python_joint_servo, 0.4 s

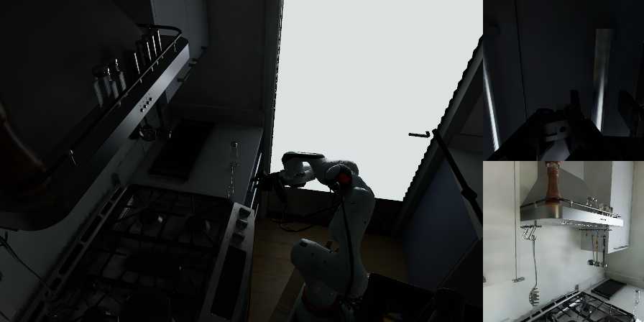R joints 85 -68 -132 -94 41 145 -36, 540 -490 -79, 86 29 -42, 40 13 91, 44. Camera -52 642 1205, 38 -65 -66, -86 -51 0
arm.servo_j([1.489, -1.179, -2.309, -1.639, 0.723, 2.524, -0.630])
arm.gripper.move(0.044)

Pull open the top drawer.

arm.gripper.move(0.004)
